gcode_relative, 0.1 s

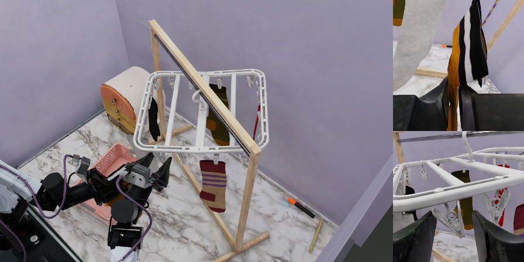R 349 -109 460, 87 25 42, 29 -96 -2, 47. L 271 -9 293, 87 -45 19, -48 -75 45, 11. Camera -86 -638 1371, 48 43 -76, 67 -74 0

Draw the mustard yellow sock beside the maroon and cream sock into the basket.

T1 G91 G1 X0.0 Y0.0 Z0.0 A0.0 B0.0 C0.0 S49.5
T2 G91 G1 X-0.7 Y8.8 Z2.1 A-0.3 B0.8 C-0.2 S0.0
